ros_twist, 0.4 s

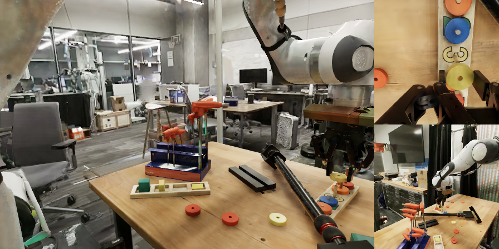R 664 -158 69, -2 0 -100, 3 100 0, 35. Camera 50 -299 315, 64 74 -21, 75 -66 -3

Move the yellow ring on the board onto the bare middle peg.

twist: {linear: {x: -0.011, y: 0.000, z: -0.020}, angular: {x: 0.00, y: 0.00, z: 0.00}}
gripper: {position: 0.001}
